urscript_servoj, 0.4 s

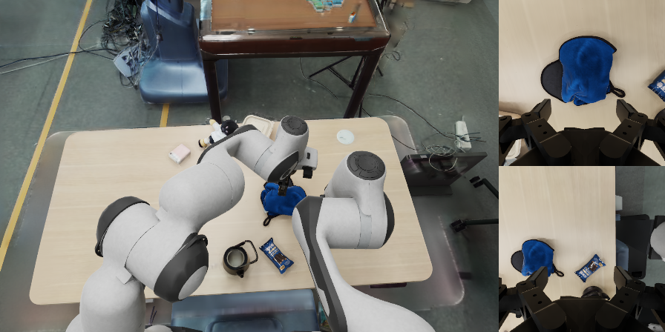R joints 0 -41 1 -153 0 113 45, 335 -241 318, 2 0 -100, -100 -2 -2, 85. L joints -29 25 -9 -104 5 128 11, 522 -132 163, 0 1 -100, -99 10 0, 85. Camera 35 -40 1173, 47 2 -88, 4 -100 0
servoj([0.0026, -0.7138, 0.0199, -2.6661, 0.0081, 1.9726, 0.7836]) # right
rq_move(0) # right
servoj([-0.5009, 0.4417, -0.1544, -1.8078, 0.0867, 2.2398, 0.1985]) # left
rq_move(0) # left

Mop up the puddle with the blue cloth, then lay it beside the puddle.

servoj([-0.4205, 0.2090, -0.1535, -1.9755, 0.0404, 2.1798, 0.2990]) # left
